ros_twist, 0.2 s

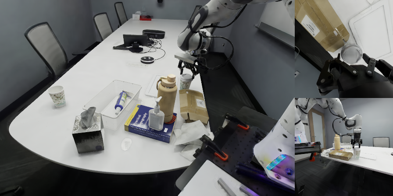R 577 -360 125, -1 0 -100, 100 1 -1, 88. Camera 91 543 641, 56 -59 -58, -71 -70 3

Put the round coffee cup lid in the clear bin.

twist: {linear: {x: -0.001, y: 0.003, z: -0.003}, angular: {x: 0.00, y: 0.00, z: 0.00}}
gripper: {position: 0.088}
